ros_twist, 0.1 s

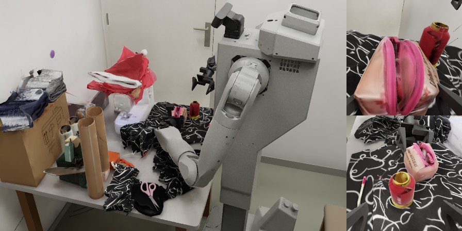R 368 -427 138, 8 90 -42, 100 -8 1, 89. L 427 -217 62, 1 -97 -25, -98 -6 20, 76. Camera -239 1476 1323, 31 -76 -56, -93 -38 0

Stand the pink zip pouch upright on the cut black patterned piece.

right_twist: {linear: {x: 0.000, y: 0.000, z: 0.000}, angular: {x: 0.00, y: 0.00, z: 0.00}}
right_gripper: {position: 0.090}
left_twist: {linear: {x: -0.008, y: 0.003, z: -0.003}, angular: {x: 0.00, y: 0.00, z: 0.00}}
left_gripper: {position: 0.073}
